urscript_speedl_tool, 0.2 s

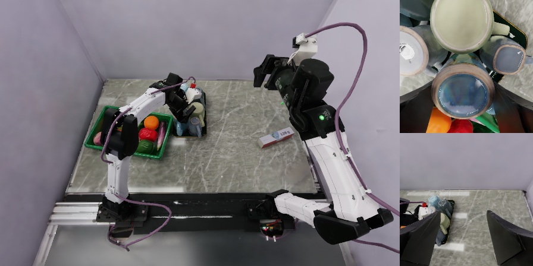R 226 403 480, -11 8 99, 99 12 11, 78. L -72 766 567, 44 86 28, 54 0 -84, 87. Camera 863, 2 86 51, 100 -2 0

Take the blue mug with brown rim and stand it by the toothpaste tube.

speedl(in_tool([-0.044, -0.015, 0.010, 0.09, -0.17, 0.38]), a=5) # right
rq_move(110) # right
speedl(in_tool([0.049, 0.001, -0.078, 0.02, 0.03, 0.01]), a=5) # left
rq_move(123) # left
